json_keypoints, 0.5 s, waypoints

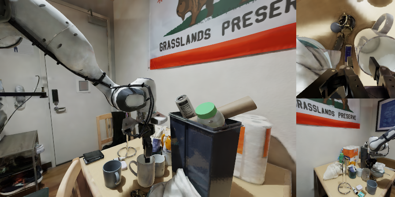R 555 -75 158, 0 0 -100, 49 87 0, 33. Camera 248 -463 481, 63 77 -12, 78 -63 0
{"arm": {"points": [555.3, -74.3, 278.3, 542.0, -97.8, 158.4, 568.2, -51.5, 158.2]}}

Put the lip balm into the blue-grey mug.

{"arm": {"points": [558.1, -74.9, 228.2, 544.9, -97.5, 108.1, 571.3, -51.6, 108.3]}}
